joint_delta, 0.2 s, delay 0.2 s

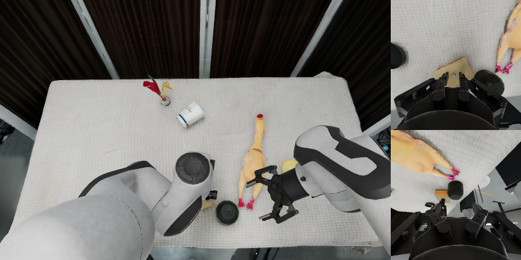R joints 9 -1 -13 -150 43 116 -15, 333 -147 132, -29 65 -71, -91 -41 0, 85. L joints -33 6 0 -155 0 161 -73, 344 28 56, 0 0 -100, -8 -100 0, 30. Camera 203 9 885, 40 4 -91, 9 -100 0

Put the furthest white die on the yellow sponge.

R500500500500500500500501 L500427500497501430499501
